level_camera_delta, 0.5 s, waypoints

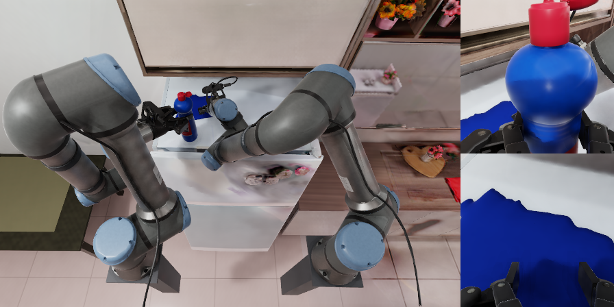R -69 914 823, -23 70 68, 95 -1 33, 60. L -152 780 672, 67 26 69, 72 0 -70, 48. Camera 947, 2 85 53, 100 -2 0

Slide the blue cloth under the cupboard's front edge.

R496521501500500500499 L500500500500500500460
